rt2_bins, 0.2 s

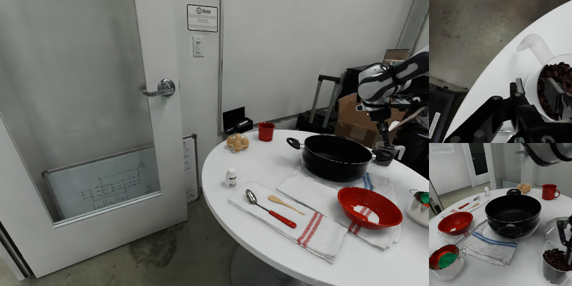R 543 -396 83, -47 -9 -88, -33 94 8, 27. Camera 329 714 500, 72 -53 -46, -59 -81 1

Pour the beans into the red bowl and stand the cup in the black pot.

0 128 128 128 128 127 128 255
